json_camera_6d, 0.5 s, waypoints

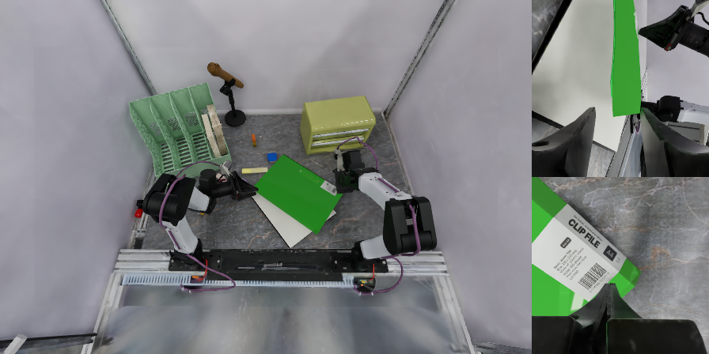R 307 52 1009, -3 7 100, 99 -12 4, 0. L -49 54 986, 91 -22 36, 25 -41 -88, 40. Camera 948, -3 -49 -87
{"right": {"position": [0.307, 0.052, 1.009], "rotation": [-0.123, -0.990, 0.066, 0.992, -0.120, 0.038], "gripper": 0.000}, "left": {"position": [-0.049, 0.054, 0.986], "rotation": [-0.336, -0.885, 0.322, 0.246, -0.412, -0.877], "gripper": 0.040}}

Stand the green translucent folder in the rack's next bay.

{"right": {"position": [0.307, 0.052, 1.009], "rotation": [-0.117, -0.991, 0.060, 0.993, -0.115, 0.036], "gripper": 0.000}, "left": {"position": [-0.012, 0.032, 0.997], "rotation": [-0.361, -0.875, 0.322, 0.222, -0.416, -0.882], "gripper": 0.040}}
